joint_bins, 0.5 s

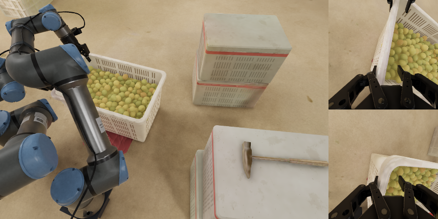R joints -43 -140 -48 -103 76 34, 525 307 280, 5 -42 -91, 46 -80 40, 57. L joints -36 -32 -156 -76 59 30, 307 248 284, 51 -12 -85, 46 -80 39, 57. Camera 42 -585 1073, 48 32 -82, 56 -83 0

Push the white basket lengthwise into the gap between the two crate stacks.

130 125 129 130 128 130 164 136 130 125 124 127 137 164
